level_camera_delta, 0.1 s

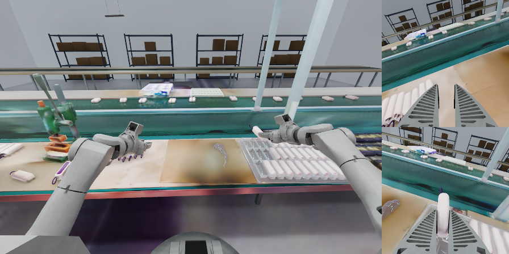R 407 435 762, -17 46 87, 94 -18 28, 26. L -230 436 669, 10 50 86, 94 23 -24, 36. Base. Camera 571, 0 46 89, 100 0 0

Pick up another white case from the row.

R538517516493517508495 L472516513494480492499 B500500500
